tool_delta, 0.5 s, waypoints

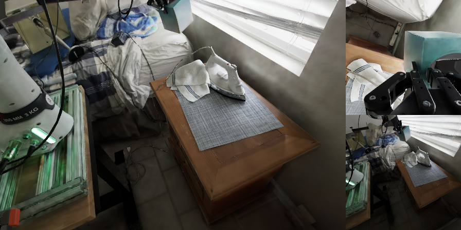R -61 242 873, 29 90 31, 62 -43 66, 18. Camera 815, -9 74 67, 99 12 0

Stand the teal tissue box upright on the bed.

R678537595508513466499
